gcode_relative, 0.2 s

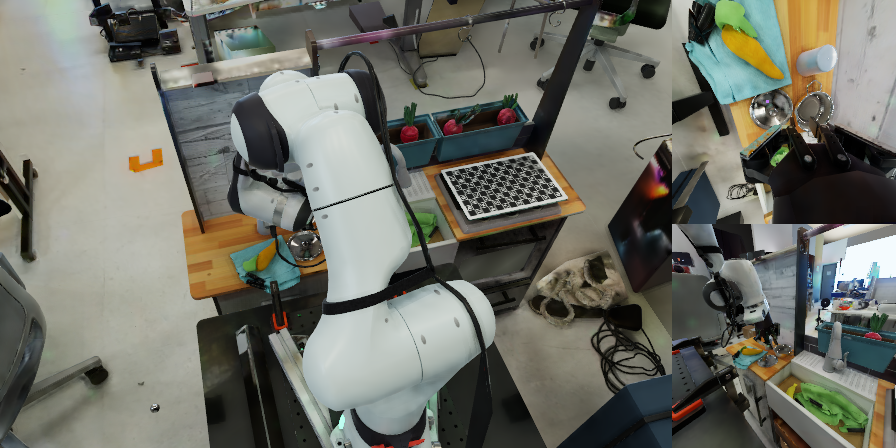R 598 35 77, 29 -2 -96, 96 -3 29, 28. Camera -274 148 1166, 60 -14 -79, -22 -98 0

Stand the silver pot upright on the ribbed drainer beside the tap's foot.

G91 G1 X0.0 Y0.0 Z0.0 A0.0 B0.0 C0.0 S28.1
